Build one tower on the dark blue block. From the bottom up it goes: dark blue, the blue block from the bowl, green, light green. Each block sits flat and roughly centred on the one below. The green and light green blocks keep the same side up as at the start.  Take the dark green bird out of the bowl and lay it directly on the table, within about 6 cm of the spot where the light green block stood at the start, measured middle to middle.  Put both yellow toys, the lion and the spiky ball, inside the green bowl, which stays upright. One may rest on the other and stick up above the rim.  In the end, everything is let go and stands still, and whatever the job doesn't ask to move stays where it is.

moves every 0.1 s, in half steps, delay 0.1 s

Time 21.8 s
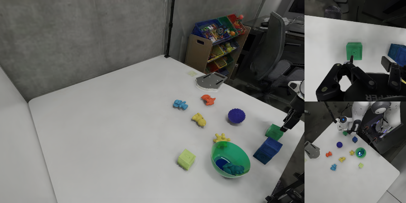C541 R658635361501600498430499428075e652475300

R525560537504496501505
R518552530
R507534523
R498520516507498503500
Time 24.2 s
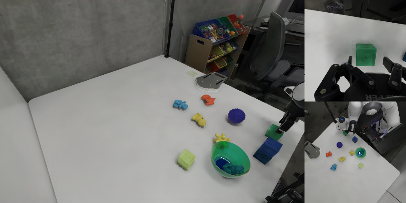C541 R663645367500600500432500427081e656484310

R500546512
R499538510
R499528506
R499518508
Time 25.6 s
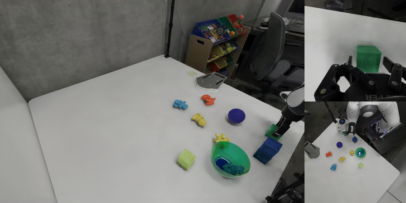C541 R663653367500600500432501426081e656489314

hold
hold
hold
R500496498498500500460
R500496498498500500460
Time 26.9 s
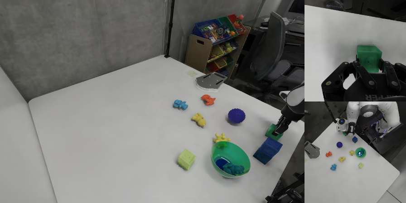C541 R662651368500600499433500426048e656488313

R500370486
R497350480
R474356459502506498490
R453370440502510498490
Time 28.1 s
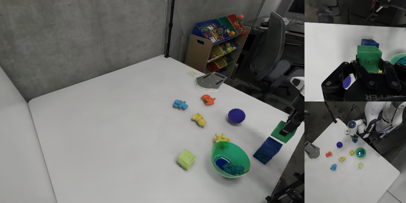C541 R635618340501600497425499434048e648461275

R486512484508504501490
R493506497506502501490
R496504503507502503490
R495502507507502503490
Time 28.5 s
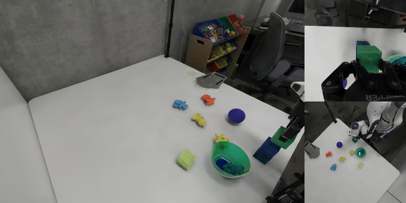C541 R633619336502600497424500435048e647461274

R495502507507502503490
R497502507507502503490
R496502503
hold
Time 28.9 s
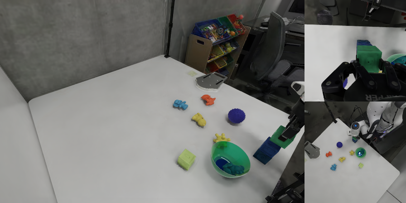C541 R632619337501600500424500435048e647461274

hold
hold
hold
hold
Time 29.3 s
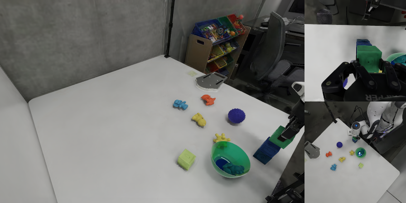C541 R632619337500600501423501436048e647461274

hold
R503510504
R501518506
R501530506
R501540504
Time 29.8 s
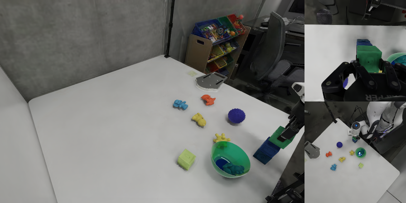C541 R632620337500600501423501436048e647461275

R501536506
R501530506
R499518510
R499508510
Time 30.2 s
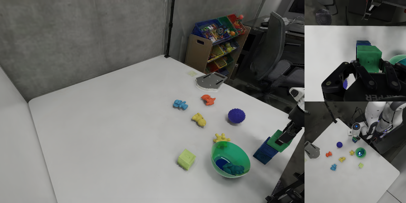C541 R632625336500600501423501437048e645463280

R499502510
R499500508
R501500506500496500533
R501500504498496500533
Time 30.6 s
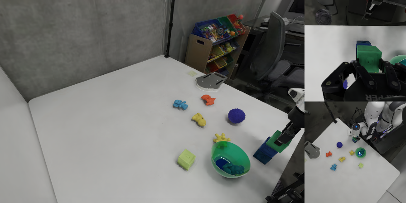C541 R632626336500600501423501437048e645464281

R501500504498496500533
R500500502498496500525
R502500502498498500516
R502500502498498500506
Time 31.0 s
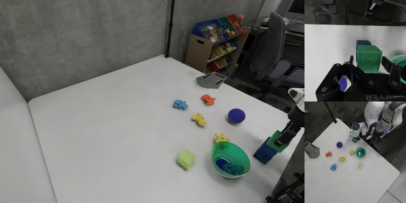C541 R632626336500600501423500436078e645464281

hold
hold
hold
hold
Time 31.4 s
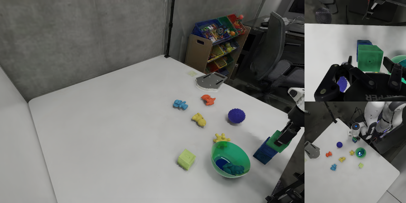C541 R632626337500600501424500435081e645464281

hold
hold
hold
hold
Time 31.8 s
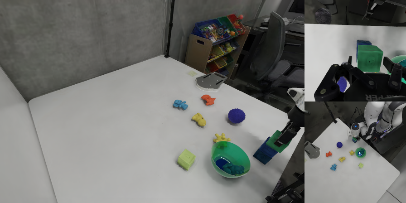C541 R632626337500600500424500435081e645464281

R499486496
R501474494
R499440494
R495408495
R471404494
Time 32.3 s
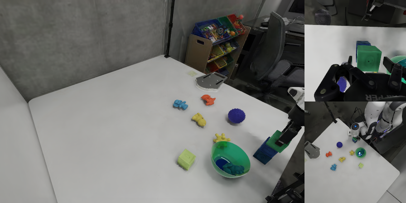C541 R632624336500600498424499435081e646463279

R446410491506498499500
R401454488506496499500
R366496483
R344530480502496498500
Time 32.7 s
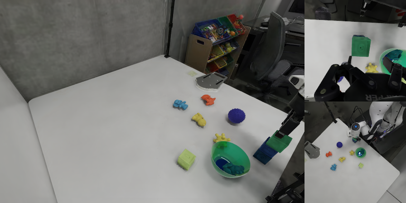C541 R623613337499600500425499433081e647459268

R334552483
R331566492502496498500
R332574498
R330576500502498500500
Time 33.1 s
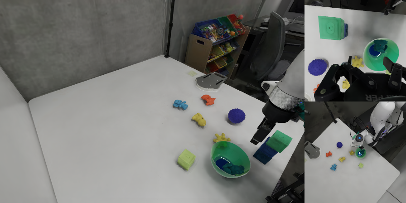C541 R599617332500600499428499431081e638462274

R328578500502498500500
R326576500502498500500
R324576501504496499500
R328578500
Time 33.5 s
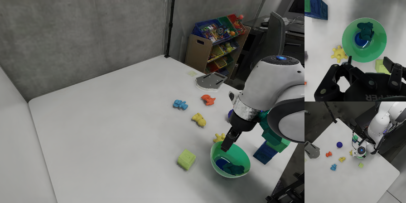C541 R574626331500600498430499429081e625470284

R335580501504498497500
R361582504
R384584508503500495500
R425572513503500495500
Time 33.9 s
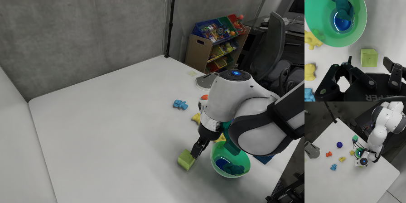C541 R549636328498600498432497427081e611481289

R454560515505500495500
R480540517505502495500
R494522515505502495500
R501510510505502495500
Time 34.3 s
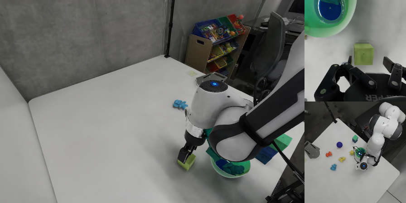C541 R541644328498600497432497427081e604489292

R503506508505502495500
R505504505505502495500
R507504503505502495500
R506504501505502495500
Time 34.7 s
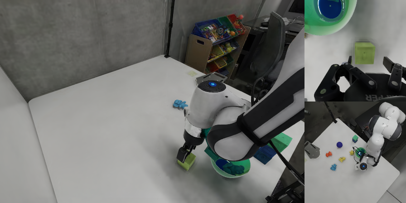C541 R541644330499600498432498427081e604490293

R504504499
hold
hold
hold
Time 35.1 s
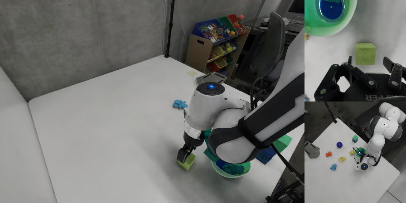C541 R541645329501600500432500427081e603490292

hold
hold
hold
hold
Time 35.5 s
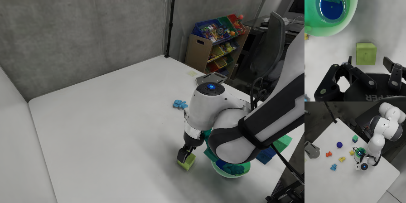C541 R541645330501600500431501427081e602490292

hold
R496510503
R493522505500496502500
R493536505
R495550505
R499546504
R500538502
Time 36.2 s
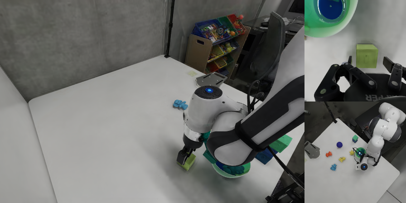C541 R542649329502600499432501427081e601493293

R498524502
R494510503
R493502505
R493500505
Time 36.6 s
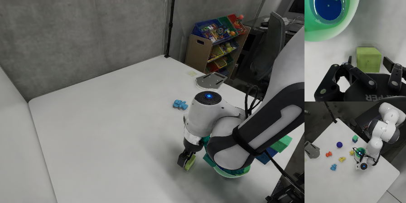C541 R543653329502600499432500427081e600495294

R493500505
R493500505
R496502503
hold
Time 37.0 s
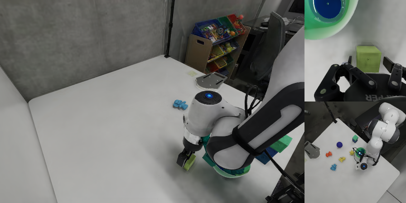C541 R542652330500600500432500427081e600495294

hold
hold
hold
hold
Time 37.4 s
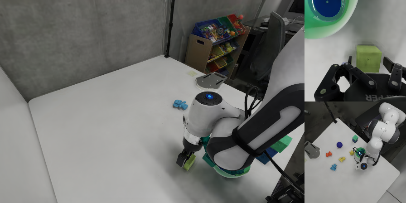C541 R542653330500600500432500426081e600496294

hold
hold
R500496500498500500460
R500496500498500500460
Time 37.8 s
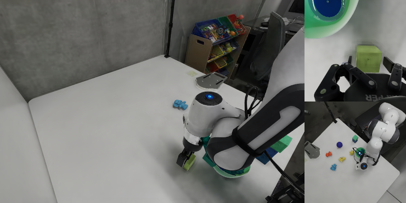C541 R542653330500600500433500426080e600496294

R500496500498500500460
R500496500498500500460
R500496500498500500460
R500496498498500500460
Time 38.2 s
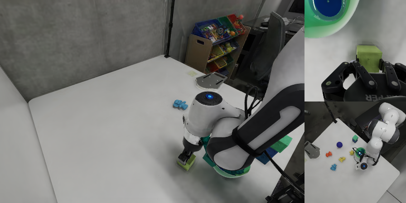C541 R542653330500600500433500426048e600496294

R503484495498502500460
R509470493498502500460
R509436493
R509404491
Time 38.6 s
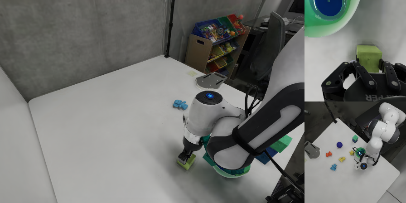C541 R541652330499600501433500426048e600495294

R512372488
R518354485
R546358483
R574372483497504496490
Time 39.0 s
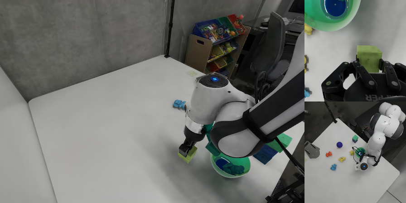C541 R541637332499600501433500426048e607486290

R615398488497506496490
R645418494497508496490
R667430493498510498490
R677436493498510498490
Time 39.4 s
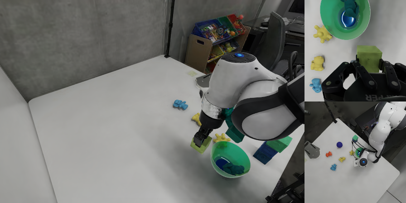C541 R555623333500600501431501427048e618474284

R678434491498510500490
R675434491500510502490
R673432494503510504490
R671432494503510504490
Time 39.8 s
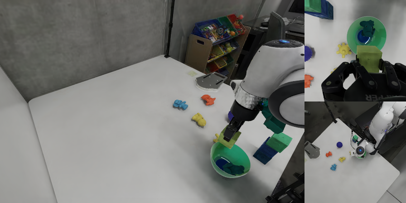C541 R581616335501600499428500431048e632465277

R669432494503510504490
R669432494502510502490
R665438493502510502490
R659442494502510502490
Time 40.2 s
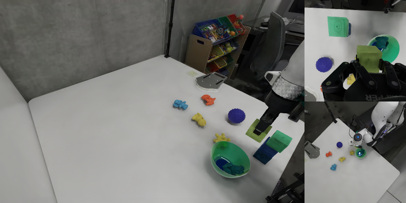C541 R607609337501600500424500434048e644459267

R636464493502508502490
R614486492
R578504491
R548514493
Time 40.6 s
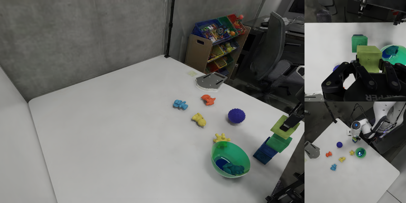C541 R627605337500600500422499438048e651457258

R522510499
R511506505
R507502507
R505502507
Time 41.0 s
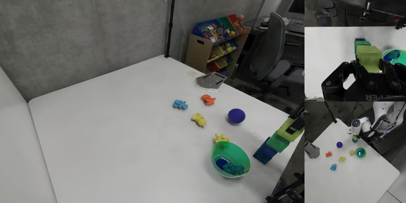C541 R631606335499600499422499438048e652457258

R505500507
R505500507
R505500505
R505502503
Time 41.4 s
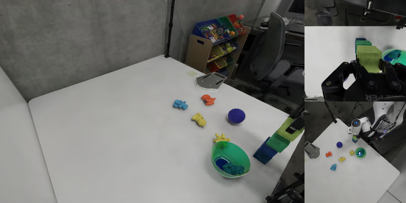C541 R631606336500600500422500437048e652457258

hold
hold
hold
hold
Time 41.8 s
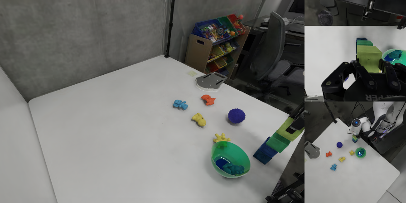C541 R632607336500600501422500437048e652458259

hold
R499508504
R497516507
R497528505
R496538503
R496536503
R496528503
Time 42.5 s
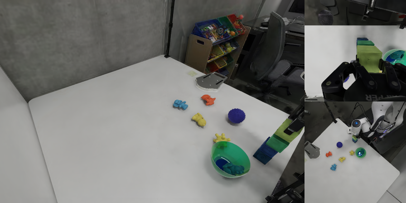C541 R632610337500600501422501437048e651458262

R494518503
R494508503
R493502505
R494500503
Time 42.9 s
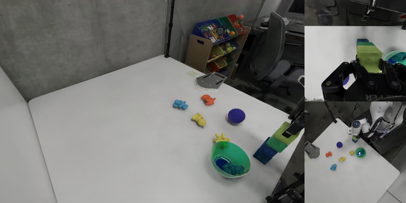C541 R632613336500600501422501437048e650459266

R494500501500500502533
R494500499500500502534
R494500499498500502533
R495500497498500502525
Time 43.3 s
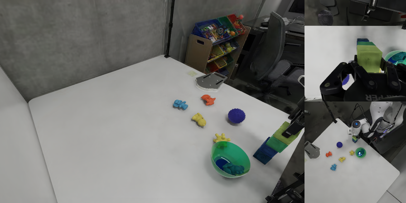C541 R632613337500600501422501437060e650459266

R495500497498500502516
R495500497498500502506
R495500497
R495500497
